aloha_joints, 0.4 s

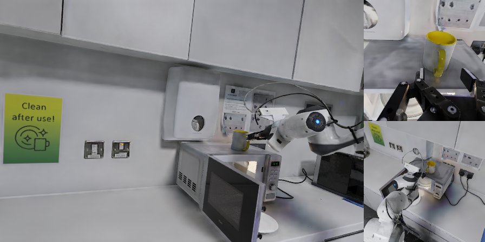R joints 17 -11 -7 -125 -100 161 -79, 651 109 337, 93 -16 -34, -13 -99 10, 67. Camera -123 937 480, 87 -49 -9, -48 -87 11
[0.303, -0.191, -0.128, -2.186, -1.745, 2.804, -1.380, 0.76]

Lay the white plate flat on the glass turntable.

[0.300, -0.313, -0.100, -2.357, -1.872, 2.805, -1.499, 0.35]
